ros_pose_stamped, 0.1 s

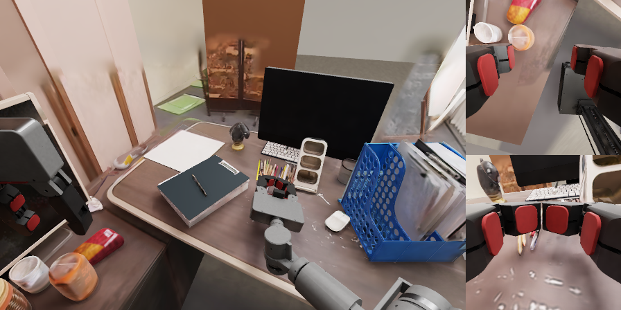R 856 -183 59, 96 -16 -23, -20 -96 -18, 1. L 462 436 278, 2 1 -100, -3 -100 -1, 106. Base. Camera 132 -1 741, 80 1 -60, 0 -100 -1
right_pose: {position: {x: 0.8561, y: -0.1827, z: 0.0592}, orientation: {x: -0.773, y: 0.137, z: -0.619, w: 0.008}}
right_gripper: {position: 0.0011}
left_pose: {position: {x: 0.4616, y: 0.4356, z: 0.2780}, orientation: {x: -1.000, y: 0.015, z: -0.008, w: 0.007}}
left_gripper: {position: 0.1060}
base: {forward: 0.0000, left: 0.0000, turn_left: 0.000}

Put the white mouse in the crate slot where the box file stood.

right_pose: {position: {x: 0.8534, y: -0.1810, z: 0.0693}, orientation: {x: -0.773, y: 0.137, z: -0.619, w: 0.008}}
right_gripper: {position: 0.0000}
left_pose: {position: {x: 0.4616, y: 0.4356, z: 0.2777}, orientation: {x: -1.000, y: 0.015, z: -0.009, w: 0.007}}
